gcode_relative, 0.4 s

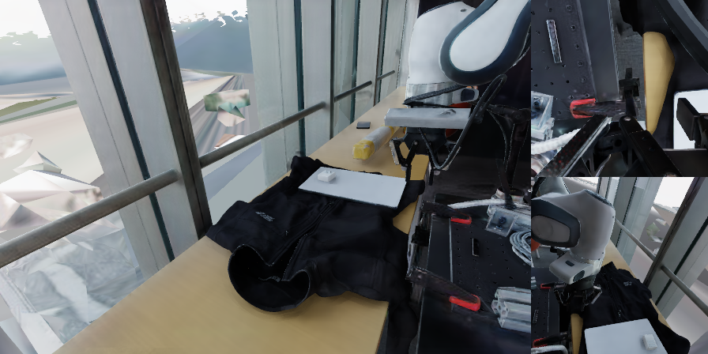R 381 -76 129, -4 2 -100, 100 -5 -4, 43. Camera 338 575 418, 55 -72 -41, -81 -57 -9

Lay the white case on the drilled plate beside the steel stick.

G91 G1 X105.0 Y-44.0 Z-0.9 A2.4 B-2.5 C-2.7 S59.6
